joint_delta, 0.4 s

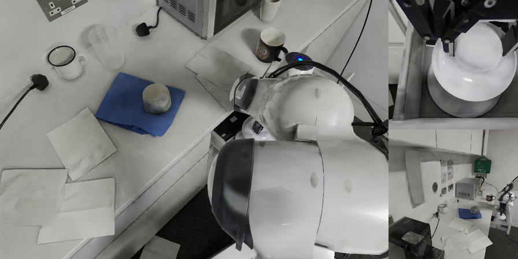R joints -25 24 -17 -121 15 144 -67, 432 -390 -64, 2 1 -100, 26 -96 0, 65. Camera 173 38 741, 40 -23 -89, -49 -87 0

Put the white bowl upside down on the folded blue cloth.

R515487484498474478526461
